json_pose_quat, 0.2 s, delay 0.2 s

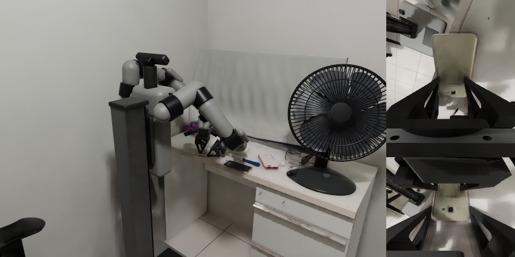R 382 -38 12, -34 73 -59, 91 42 -1, 78. L 356 8 25, -4 6 -100, 91 41 -1, 52. Camera -835 -954 715, 71 61 -34, 65 -76 0
{"right": {"position": [0.382, -0.038, 0.012], "rotation": [0.383, -0.483, -0.749, -0.243], "gripper": 0.078}, "left": {"position": [0.356, 0.008, 0.025], "rotation": [0.032, -0.541, -0.840, -0.014], "gripper": 0.052}}

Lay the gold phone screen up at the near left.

{"right": {"position": [0.382, -0.040, 0.017], "rotation": [0.383, -0.482, -0.750, -0.243], "gripper": 0.069}, "left": {"position": [0.356, 0.015, 0.046], "rotation": [0.031, -0.521, -0.853, -0.017], "gripper": 0.090}}
